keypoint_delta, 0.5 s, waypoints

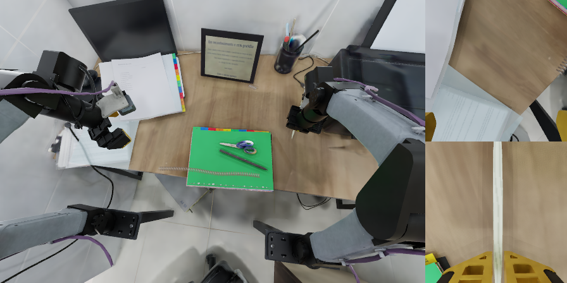R 263 575 261, 5 99 14, 93 1 -37, 4. L -299 455 222, 23 96 16, 54 0 -84, 92. Camera 628, -5 94 35, 100 5 0

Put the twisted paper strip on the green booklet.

R301479454514499498503499497 L500500500503500497498500504
